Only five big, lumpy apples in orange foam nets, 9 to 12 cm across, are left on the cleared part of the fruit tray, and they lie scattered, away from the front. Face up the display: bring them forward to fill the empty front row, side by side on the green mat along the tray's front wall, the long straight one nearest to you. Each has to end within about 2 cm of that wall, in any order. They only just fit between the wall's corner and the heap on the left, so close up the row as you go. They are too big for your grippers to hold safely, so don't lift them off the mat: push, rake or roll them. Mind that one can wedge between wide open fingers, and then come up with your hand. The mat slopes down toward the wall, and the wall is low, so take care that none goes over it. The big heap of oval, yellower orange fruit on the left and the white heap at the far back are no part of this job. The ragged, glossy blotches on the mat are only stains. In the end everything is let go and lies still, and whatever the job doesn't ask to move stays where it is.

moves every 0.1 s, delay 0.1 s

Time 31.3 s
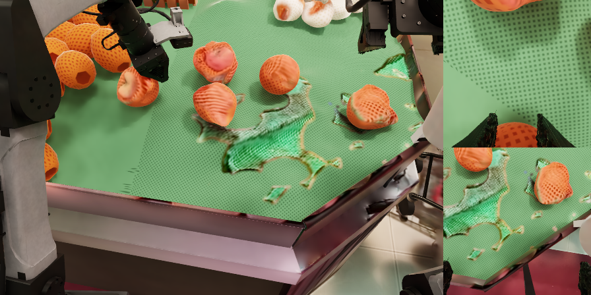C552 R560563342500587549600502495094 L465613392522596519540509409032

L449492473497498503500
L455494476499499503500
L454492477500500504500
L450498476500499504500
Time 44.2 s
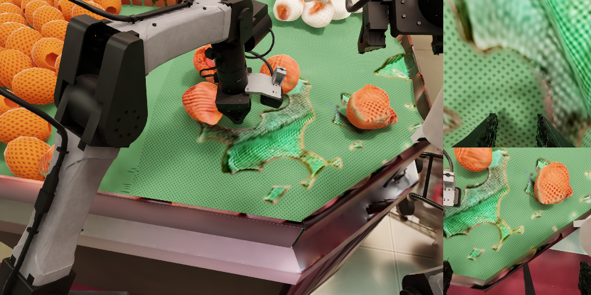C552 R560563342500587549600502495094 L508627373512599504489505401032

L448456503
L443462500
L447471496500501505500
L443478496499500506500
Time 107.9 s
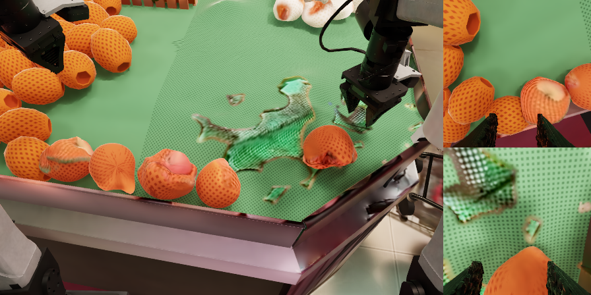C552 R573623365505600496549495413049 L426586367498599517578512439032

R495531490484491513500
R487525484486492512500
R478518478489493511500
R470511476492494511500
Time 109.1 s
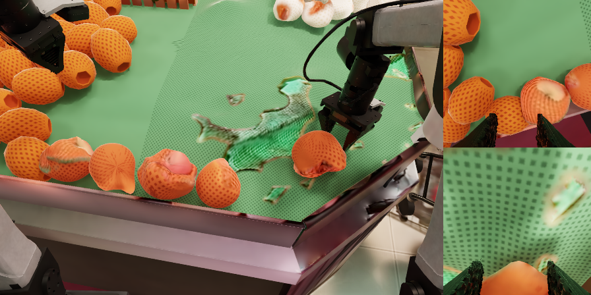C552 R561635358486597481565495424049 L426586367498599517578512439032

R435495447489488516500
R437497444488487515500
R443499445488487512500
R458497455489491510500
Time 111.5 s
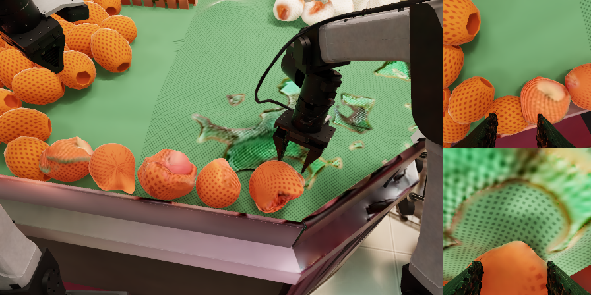C552 R535633343482594471585501447049 L426586367498599517578512439032

R497500487494499502500
R498500488495499501500
R498500489495499500500
R499500489495499500500
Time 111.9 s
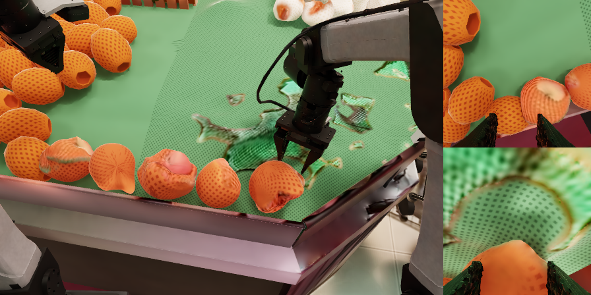C552 R535633343480593470585502447049 L426586367498599517578512439032

R499501490495500500500
R500501490496500500500
R500501491496500499500
R501501491496499499500
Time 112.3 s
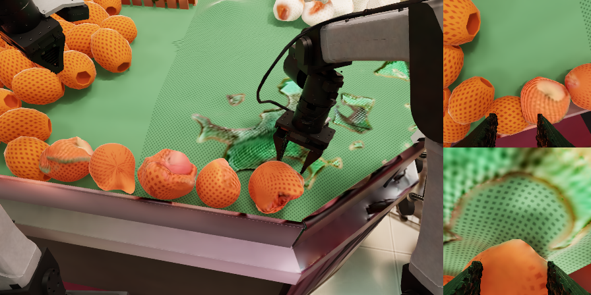C552 R534633342478592469585502447049 L426586367498599517578512439032

R502501494
R502501495
R503501495
R503501495
R503501495
R503501496
R503501496
R503501496
R503501496
R502501496
R502501496
R505488501502499499500 L500500500500500500540
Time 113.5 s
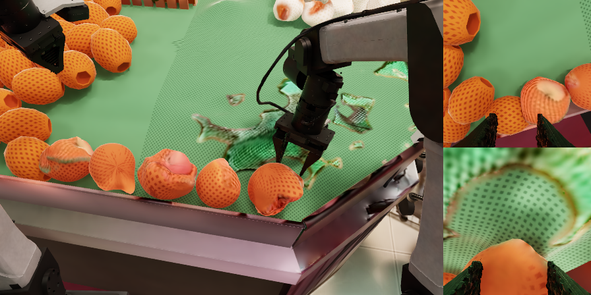C552 R534633342478592467585502447049 L426586367498599517578512439032

R507476507504500500500 L500500500500500500540
R509463512507500501540 L500500500500500500540
R510451520511500502540 L500500500500500500522
R509447532518501504526 L500500500500500500512
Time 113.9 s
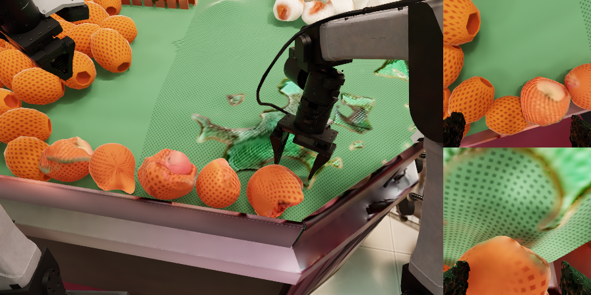C552 R535630338480590461586497449078 L426586367498599517578512439087

R508442541523501506506
R509444545526502506500
R509449547526503506500
R508456545525503505500
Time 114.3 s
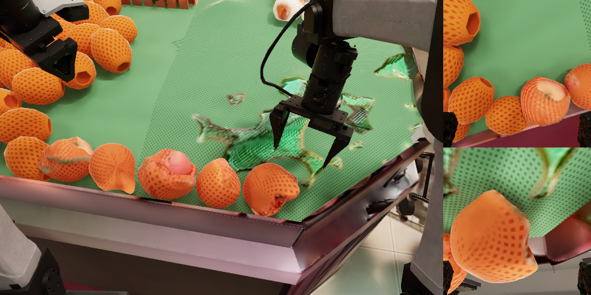C552 R537618340478590462587500450093 L426586367498599517578512439093

R506466542524503504500
R506469542524503504500
R507471543524504504500
R507470546525504504500
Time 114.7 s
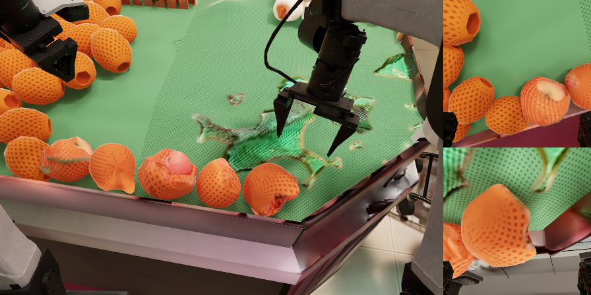C552 R537613342477590464587503451093 L426586367498599517578512439093

R507472546525504504500
R507474545525504504500
R507475544524504504500
R507475545524504503500
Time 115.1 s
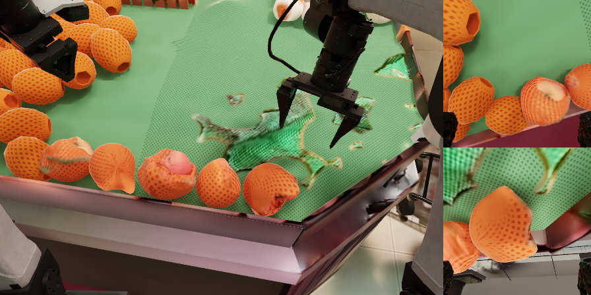C552 R538610344476591467587505451093 L426586367498599517578512439093

R507475545524503503500
R506478542523503503500
R506482538521504503500
R506484536520504502500
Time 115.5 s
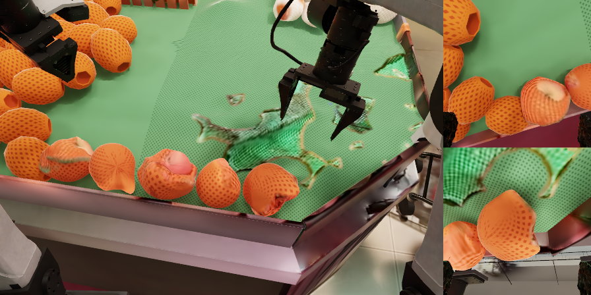C552 R539607346474592470587508451093 L426586367498599517578512439093

R506484536520504502500
R506484536520504502500
R506484536520504502500
R504485534519503502500
R501488530518502502500
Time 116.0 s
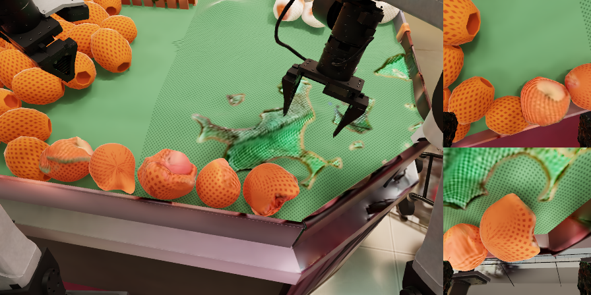C552 R540606348473593473586510449093 L426586367498599517578512439093

R499492526516501501500
R499498522512501501500
R499502519508501500500
R499504515506501500500
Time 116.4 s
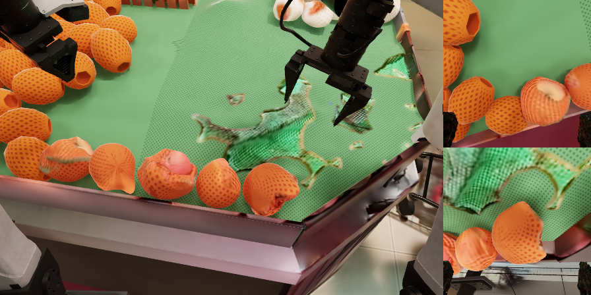C552 R540602352471594483585517450093 L426586367498599517578512439093

R499503511504501500500
R500504506
R500503502
R500503500
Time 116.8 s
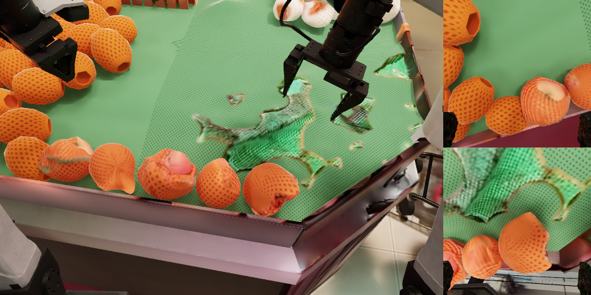C552 R540602355471595488585520451093 L426586367498599517578512439093

R500503498
R500503498
R500503498
R500503498
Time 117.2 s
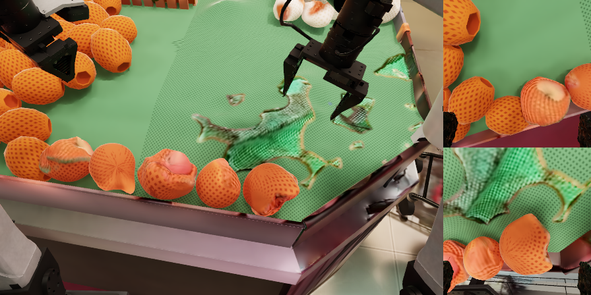C552 R540602356471595489585520451093 L426586367498599517578512439093

R500502498
R500502498
R500502498
R500502498
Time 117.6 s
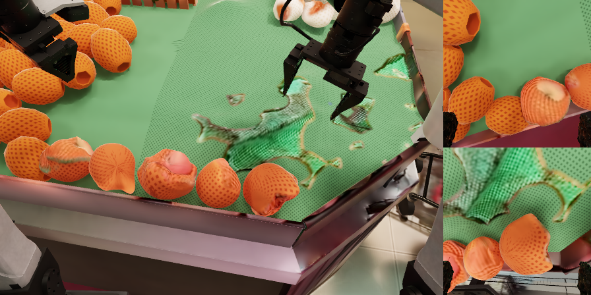C552 R540602356471595489584520450093 L426586367498599517578512439093

R500502498
R500502498
R501502498
R500502498
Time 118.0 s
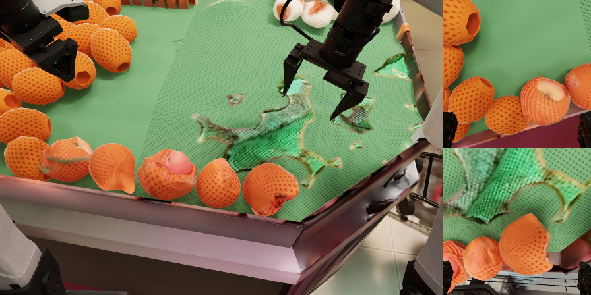C552 R540602356471595489584520450093 L426586367498599517578512439093

R500502498
R501502498
R500502498
R500502498
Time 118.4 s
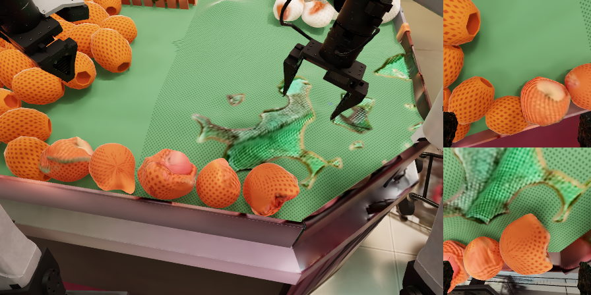C552 R540602356471595489584520450093 L426586367498599517578512439093

R500502498
done
